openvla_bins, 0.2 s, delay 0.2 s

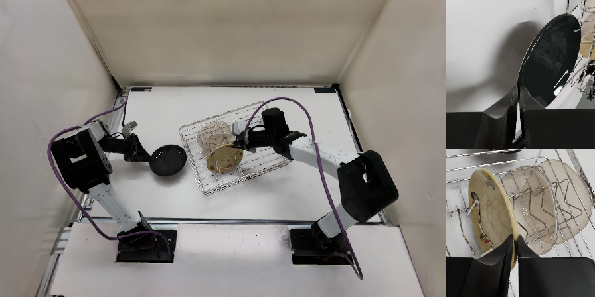R 40 -14 835, -90 9 43, 2 -97 25, 4. L -306 38 908, 72 12 69, 67 -39 -63, 5. Camera 855, -1 -51 -86

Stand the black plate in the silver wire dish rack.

128 128 128 128 128 128 72 123 123 110 139 123 137 0
